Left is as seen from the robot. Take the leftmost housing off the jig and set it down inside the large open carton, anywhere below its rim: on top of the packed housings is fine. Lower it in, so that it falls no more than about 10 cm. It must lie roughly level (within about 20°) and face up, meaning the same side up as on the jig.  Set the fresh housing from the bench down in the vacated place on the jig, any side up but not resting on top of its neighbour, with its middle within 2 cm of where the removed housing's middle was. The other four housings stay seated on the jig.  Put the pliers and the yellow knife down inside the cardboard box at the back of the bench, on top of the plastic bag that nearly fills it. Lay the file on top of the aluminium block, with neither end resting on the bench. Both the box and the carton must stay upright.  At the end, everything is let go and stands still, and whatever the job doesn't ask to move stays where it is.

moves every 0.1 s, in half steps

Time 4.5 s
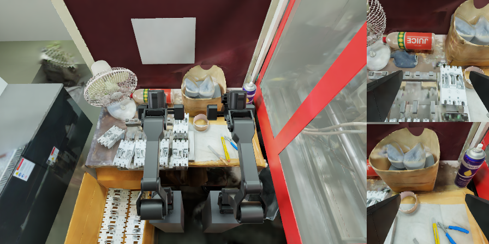C557 R541676380500564577600501499087 L471677382501566575600499499087

L486508491494500505500
L472514481489502507500
L449530463479502512500
L431538451472504516500
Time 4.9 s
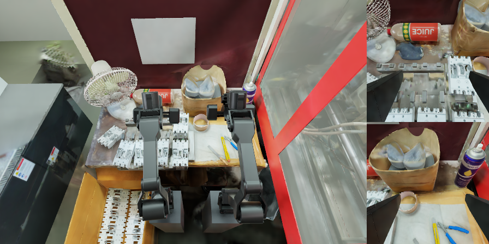C557 R541676380500564577600501499087 L464681377498574568600504498087

L414548440466506516500
L408552433464508514500
L404556432463508510500
L404556432465508506500
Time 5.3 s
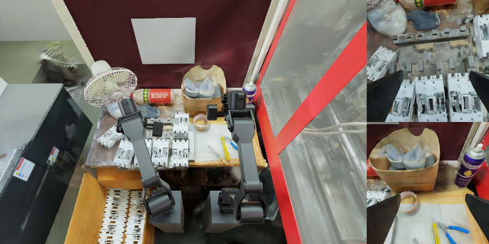C557 R541676380500564577600501499087 L446692363495588548599510491087

L406554433471510499500
L406556433473510494500
L414548440480508490500
L423544445485508489500
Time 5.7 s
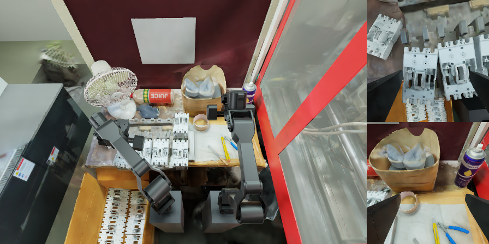C557 R541676380500564577600501499087 L428702350503594533599502484087

L443532461492508491500
L456524472494504492500
L481510488
L495502496
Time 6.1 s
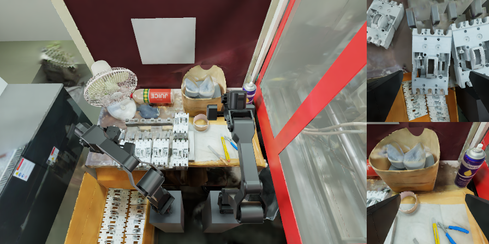C557 R541676380500564577600501499087 L421706345509595529598496481087

hold
hold
hold
L495506490
L492510479
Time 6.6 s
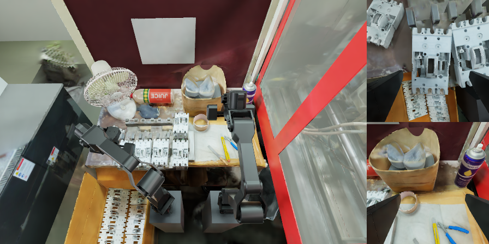C557 R541676380500564577600501499087 L421707344509595529598496481087

L486522464497502501500
L483530455495504503500
L486538464496504501500
L491544476
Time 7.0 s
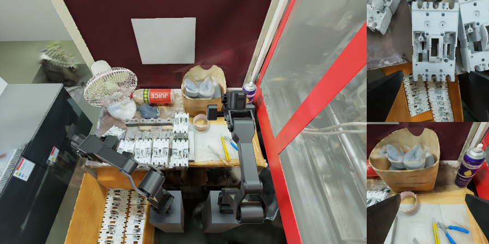C557 R541676380500564577600501499087 L418713337509596527598496479087

L497548495
L501548509
L503548516
L504548514
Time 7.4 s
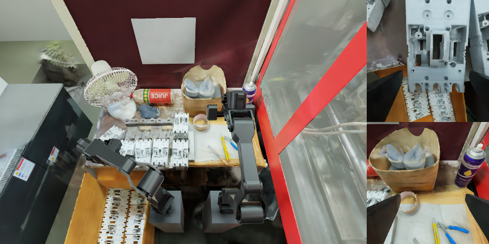C557 R541676380500564577600501499087 L418722338509596527598497479087

L503536509
L502526507
L501512503497500501474
L500504500497500501474
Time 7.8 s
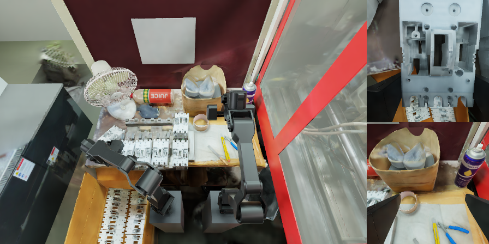C557 R541676380500564577600501499087 L419727339509596527598497479072

L500500500500500500487
L500500500500500500491
L499500497500500500491
L502500501500500500491
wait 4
L492484500
L484468499
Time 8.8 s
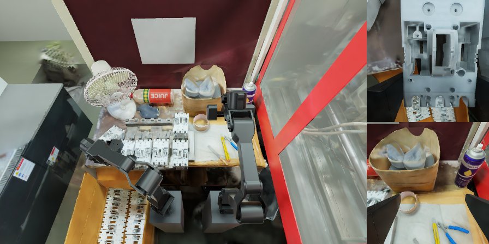C557 R541676380500564577600501499087 L418725339509596526598496479070

L476456478498482499490
L474454456498466499490
L473460418496432501490
L481472392496410499490
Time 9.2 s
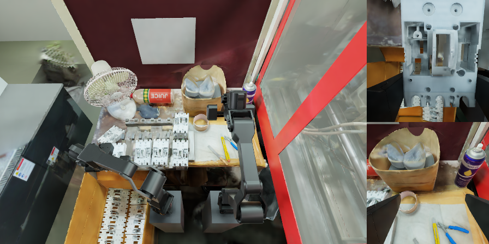C557 R541676380500564577600501499087 L413717327501596526599496512070

L485480374496398499490
L484480371496396499490
L484484369498394499490
L484486369499392502490
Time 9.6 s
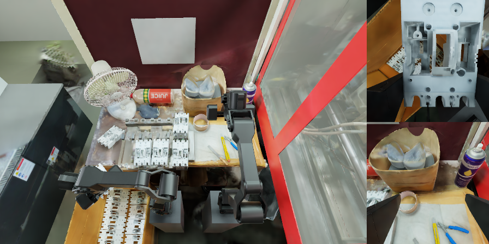C557 R541676380500564577600501499087 L410713301484597517565497576070

L484520376499400504490
L485552386501408504490
L492598424502438501490
L496624459502464501490
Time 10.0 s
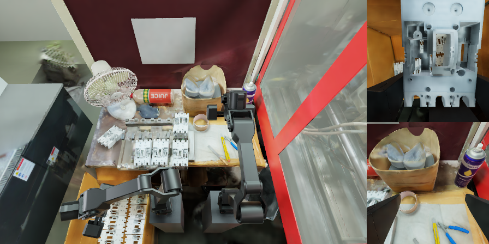C557 R541676380500564577600501499087 L409723283476597506518499598070

L498640485500488500490
L500640494
L500640500
L500642500
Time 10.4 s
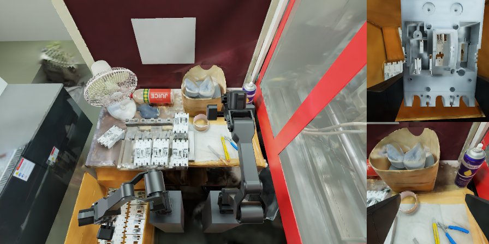C557 R541676380500564577600501499087 L409755281476597505513498599070

L500642500
L500640500
L500640500
L500638500
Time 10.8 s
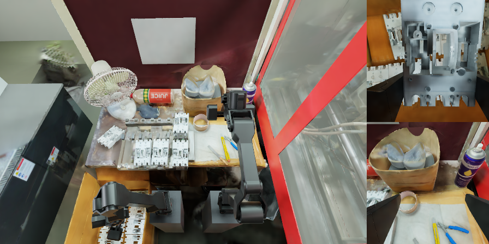C557 R541676380500564577600501499087 L410783282476597505513498599070

L500620500
L498602499
L498580499
L498564499
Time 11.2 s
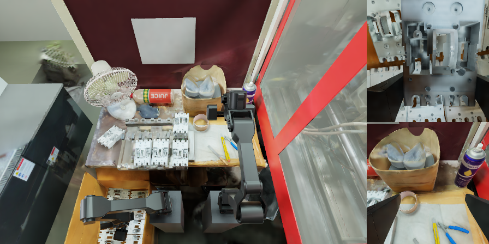C557 R541676380500564577600501499087 L410802282476597505513498599070

L500552500
L500546500
L500526500500500500518
L498508499500500500518
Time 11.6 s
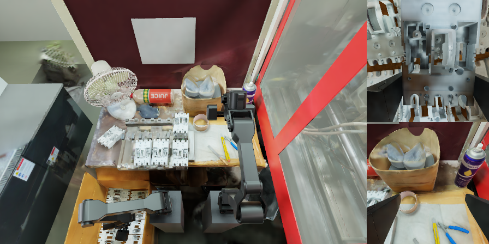C557 R541676380500564577600501499087 L410809281475597505513499599081

L498500499500500500513
hold
hold
hold
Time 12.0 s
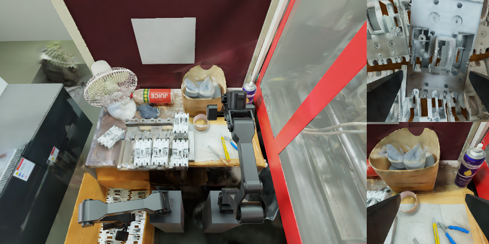C557 R541676380500564577600501499087 L410809281476597505513499599086

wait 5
L500480500
L502462501
L502426501
L502400501
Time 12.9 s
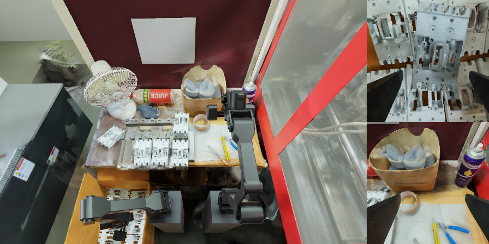C557 R541676380500564577600501499087 L409801281475597504513499599086

L502374501
L502362501498502499500
L501358504496514499500
L500358506495522496500
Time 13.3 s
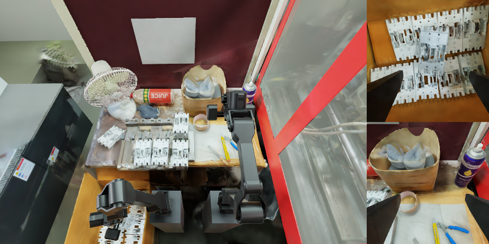C557 R541676380500564577600501499087 L409771282477597505519499598086

L500356508491534495500
L496354511489544495500
L493356515489552496500
L495358517489554495500
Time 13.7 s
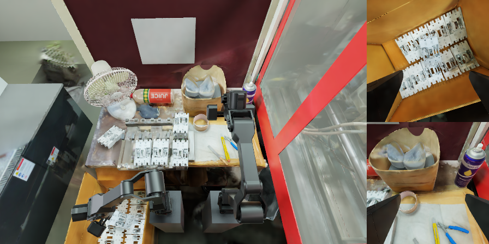C557 R541676380500564577600501499087 L408742284482598505548504587086

L492364539490558493500
L486372558490564493500
L483404589492566493500
L479428609492566493500
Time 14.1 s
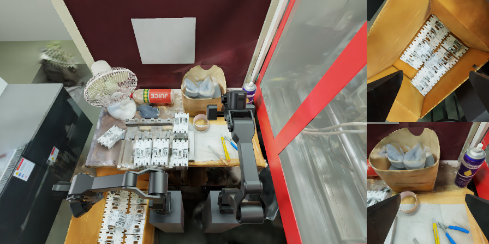C557 R541676380500564577600501499087 L404720298489599507582505557086

L478464625492560491500
L475484628494554492500
L474500630495552494500
L474506630495550494500
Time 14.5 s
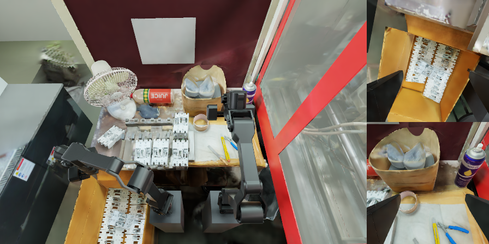C557 R541676380500564577600501499087 L398717324496600506598502522086

L476508631493550496500
L476508631493548496500
L474508630492548498500
L474508630492550498500
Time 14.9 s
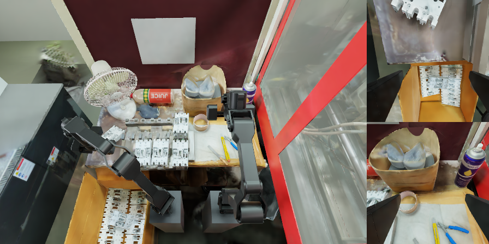C557 R541676380500564577600501499087 L392719350501600502599500488086

L476508623496546499500
L479506613498542499500
L483506581502532507500
L488502557508522513500
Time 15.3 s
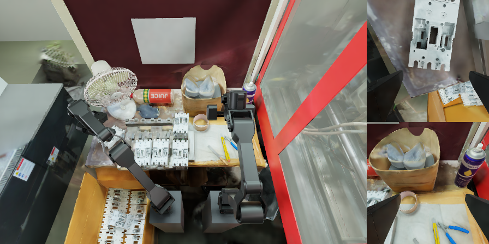C557 R541676380500564577600501499087 L389721370499600502592501462086

L495502530508510509500
L495502509
hold
hold
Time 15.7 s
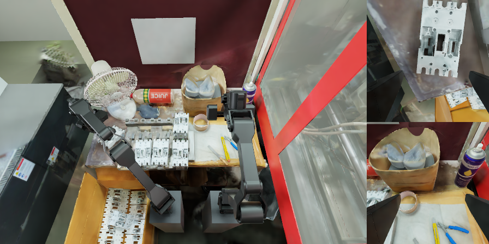C557 R541676380500564577600501499087 L388721372497600504591505460086

hold
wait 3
L503508499496502501500
L503516499489506501500
L503530499484508503500
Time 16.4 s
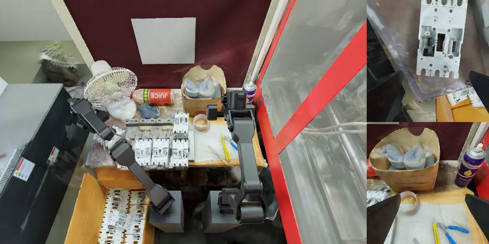C557 R541676380500564577600501499087 L388723372496600500590504457086

L503538499482510505500
L501544496484506499500
L501546496487504496500
L499544496491502495500
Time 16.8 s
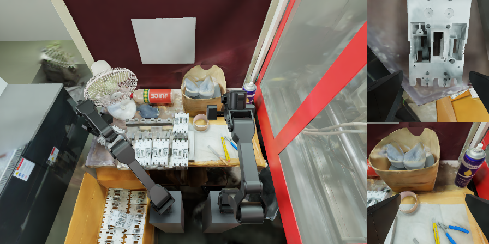C557 R541676380500564577600501499087 L388732371496599490588498453086

L497546495495500494500
L497536495
L501528498
L500512500500500500474
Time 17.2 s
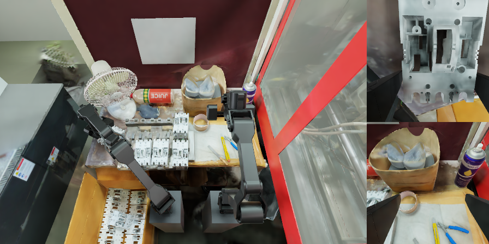C557 R541676380500564577600501499087 L388738370498599488588496454086

L500502500500500500474
L500500500500500500488
L502500501500500500491
L502500501500500500491
L500500500500500500491
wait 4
L500480500
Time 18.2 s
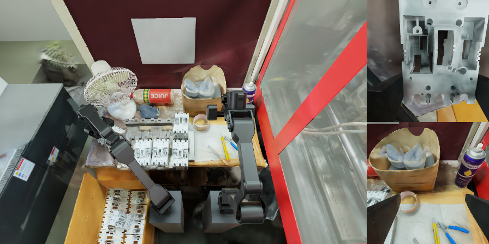C557 R541676380500564577600501499087 L388738371498599488588496453070

L500462500
L506436494506494500490
L512418487513488500490
L528412465518476495490
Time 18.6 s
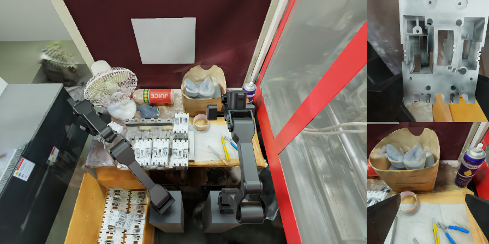C557 R541676380500564577600501499087 L390725369499600493591498458070

L540412445522468490490
L554442421523466488490
L560468408524466491490
L566496403523468493490
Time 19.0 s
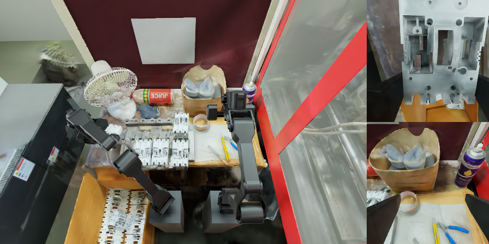C557 R541676380500564577600501499087 L401714353505599509598497480070

L567506406523472495490
L568520429516482497490
L565532451509490499490
L553532472504494499490
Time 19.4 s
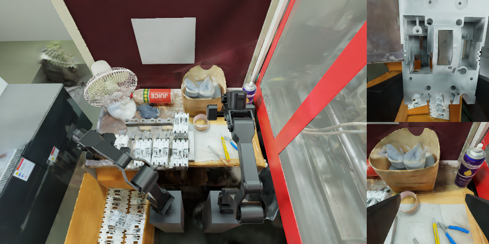C557 R541676380500564577600501499087 L414718340505598519600497492070

L542528486
L523516495
L509506499
hold
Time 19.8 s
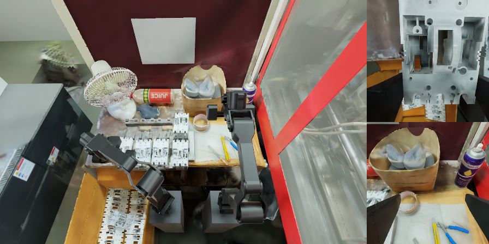C557 R541676380500564577600501499087 L418720338505598520600497493070

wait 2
L503508499497500501490
L506516495496500501490
L508524496494500500490
L507526498
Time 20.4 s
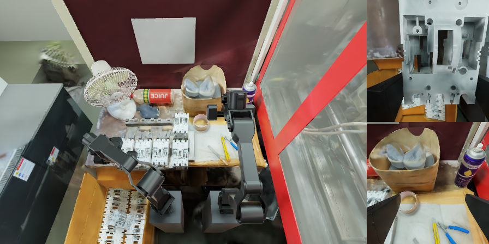C557 R541676380500564577600501499087 L419723338504598517600497493070

L503522497
L501518498
L500510500
hold
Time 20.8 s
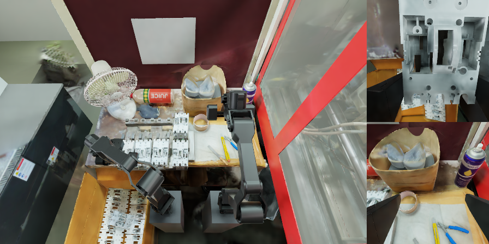C557 R541676380500564577600501499087 L419726338504598517600497493070

L500500500500500500514
L502500501500500500512
L500500500500500500508
hold
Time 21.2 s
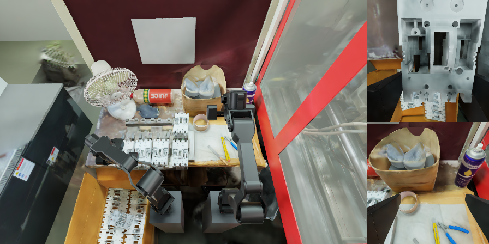C557 R541676380500564577600501499087 L419726338504598517600497493079

hold
hold
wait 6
L501482496
L500462494
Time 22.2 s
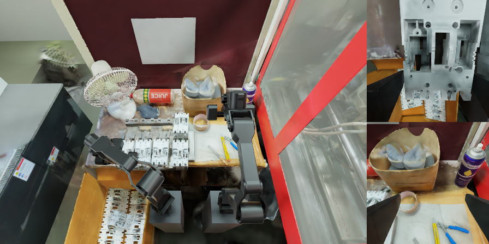C557 R541676380500564577600501499087 L419724338504598517600497493081

L500436487
L498418485
L498426487
L499444489
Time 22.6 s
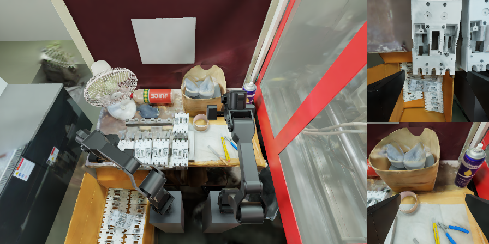C557 R541676380500564577600501499087 L419710335504598517600497494081

L500474494
L499492497
hold
hold
hold
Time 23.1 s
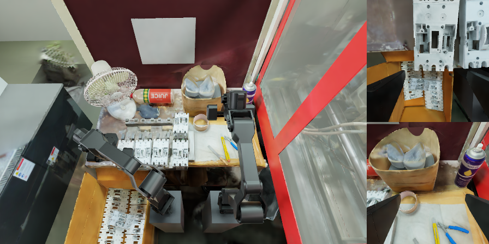C557 R541676380500564577600501499087 L419708334504598517600497494081

R503518490498498499460
R506536481494496498460
R511570464488494498466
R512592449486492498488
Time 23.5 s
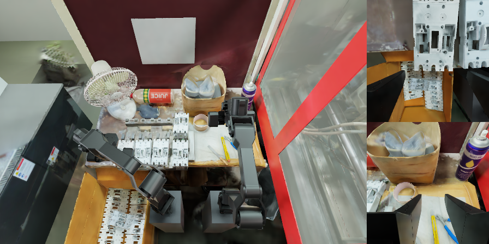C557 R543686375498568573600500502035 L419708334504598517600497493081

R515612438484492499507
R518620434482490498500
R519624433482490498500
R517624432484490499500
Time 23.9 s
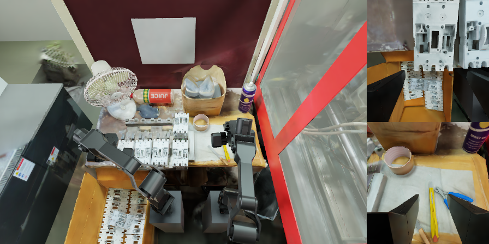C557 R546706363494576565600500508037 L419708334504598517600497493081

R515616438485492500500
R514606442488492498500
R509578457494494500500
R508556469496496499500
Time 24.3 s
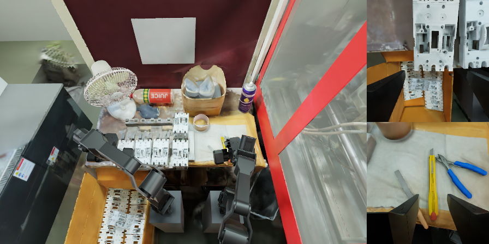C557 R549728350491581559599501513037 L419708334504598517600497493081

R502526486
R501508496
hold
hold
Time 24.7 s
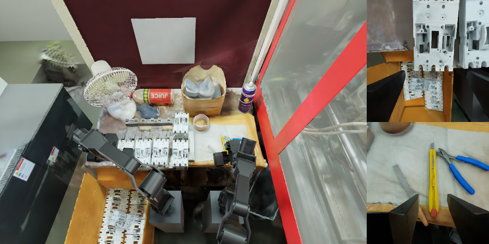C557 R549730349491581558599501514037 L419708334504598517600497493081

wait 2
R503506499494500505500
R505510497491500508500
R509522499487500515500
R510530501484500518500
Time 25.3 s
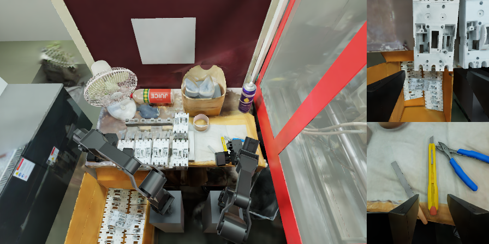C557 R550732349487583554599507513037 L419708334504598517600497493081

R503538511490500513500
R496542520496500505500
R494536519
R493524515
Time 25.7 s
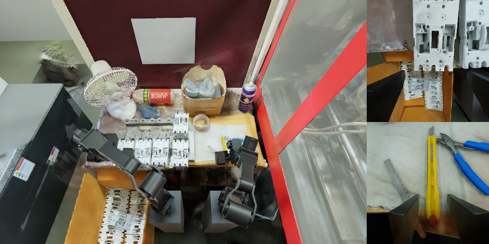C557 R550740352482585550598513513037 L419708334504598517600497493081

R495514509
R497510503
R500506500498500499470
R500502500498500499470
